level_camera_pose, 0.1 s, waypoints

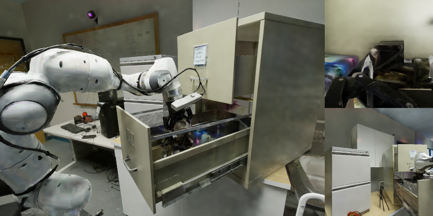R 83 307 700, 21 98 6, -84 21 -49, 80. Camera 590, -1 24 97, 100 5 0
R521577425521598506416521451080

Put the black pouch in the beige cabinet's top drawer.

R522580427521597511419523446080
